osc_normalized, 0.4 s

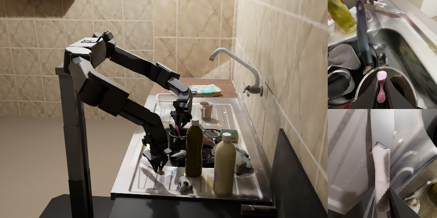R 394 -474 47, 1 18 -98, 79 60 12, 21. L 459 -119 79, -15 -81 -57, -94 29 -16, 11. Camera 536 -1773 789, -8 94 -34, 100 9 0

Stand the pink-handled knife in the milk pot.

[-0.157, 0.188, 0.173, -0.069, -0.160, 0.179, 1.00, 0.003, 0.002, -0.041, 0.004, 0.003, 0.002, 1.00]
